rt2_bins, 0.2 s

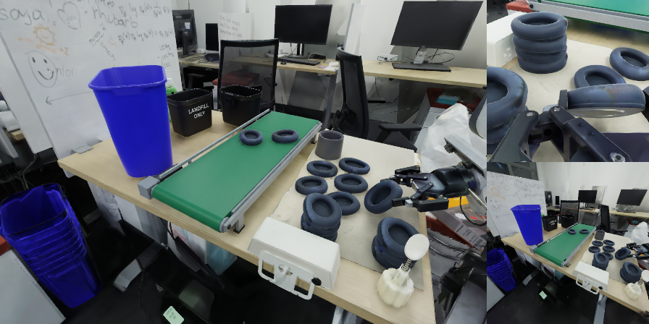R 396 -88 74, 59 74 -32, 79 -61 3, 74. Camera 180 481 465, 72 -45 -53, -53 -85 0

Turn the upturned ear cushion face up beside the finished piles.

0 128 128 128 128 129 128 98
